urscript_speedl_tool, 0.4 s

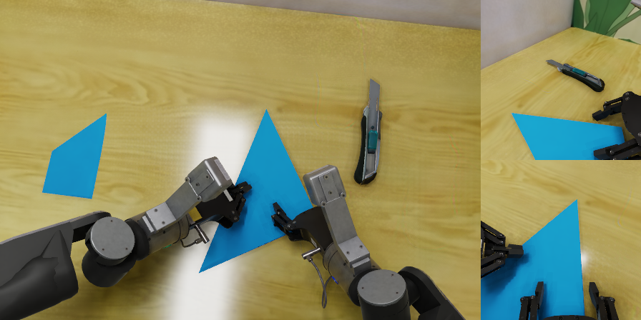R 92 963 177, -34 70 62, 92 10 39, 60. L 6 955 200, 69 57 44, 54 0 -84, 0. Camera 981, 0 97 25, 100 0 0

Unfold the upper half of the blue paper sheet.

speedl(in_tool([-0.001, 0.001, 0.003, 0.00, 0.00, 0.00]), a=5) # right
rq_move(39) # right
speedl(in_tool([-0.018, 0.002, 0.013, 0.00, 0.00, 0.00]), a=5) # left
rq_move(255) # left
